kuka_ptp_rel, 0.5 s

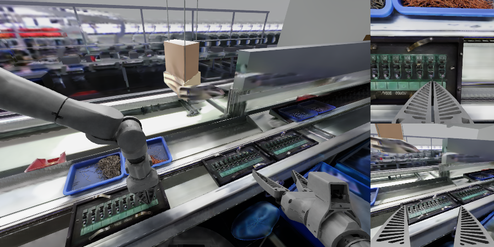R joints -144 5 9 -166 5 -24 8, 215 -260 186, 93 0 -36, 0 -100 -1, 119. L joints -44 53 144 -130 -173 -7 54, 218 182 21, 1 0 -100, 41 -91 1, 1. Base. Camera -116 26 595, 84 2 -54, 1 -100 -1

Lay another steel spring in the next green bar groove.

L: PTP_REL {A1 0.97, A2 0.13, A3 -0.17, A4 0.47, A5 0.51, A6 -0.07, A7 0.03}
L: GRIP(0.0)
